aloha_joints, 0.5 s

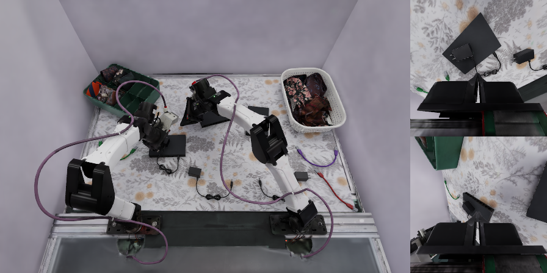R joints 38 140 123 -33 -26 42, 411 135 86, 19 70 -69, 17 -72 -68, 0. L joints -13 83 59 -45 11 23, 282 221 93, 30 -26 -92, -62 -78 2, 0. Camera -188 19 950, 52 2 -85, 0 -100 -2
[-0.228, 1.456, 1.029, -0.782, 0.188, 0.409, 0.00, 0.658, 2.448, 2.143, -0.570, -0.454, 0.734, 0.00]

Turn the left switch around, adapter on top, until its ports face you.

[-0.189, 1.270, 0.801, -0.558, 0.182, 0.007, 0.00, 0.668, 2.642, 2.203, -0.395, -0.533, 0.761, 0.00]
